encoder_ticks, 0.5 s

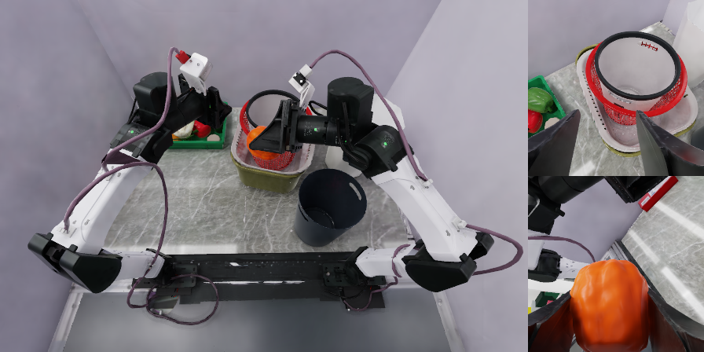R joints 38 77 96 -37 -31 39, 214 0 447, 32 91 -25, 58 -40 -71, 65. L joints -24 77 87 -21 12 0, 371 109 413, 80 -57 -19, -58 -82 4, 59. Camera -124 6 864, 51 -2 -86, -1 -100 2
2479,2919,3146,1624,1700,2486,65,1774,2929,3037,1812,2186,2050,59

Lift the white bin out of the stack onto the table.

2460,2749,3031,1575,1836,2394,25,1724,3107,3202,1746,2038,2005,53
